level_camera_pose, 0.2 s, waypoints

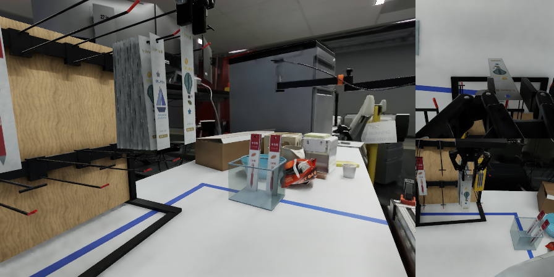R -20 -129 324, 0 100 0, -46 0 -89, 33. Camera 267, 0 13 99, 100 2 0
R495468331500600500454500411033

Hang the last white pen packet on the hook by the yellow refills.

R493468332500600500454500411000
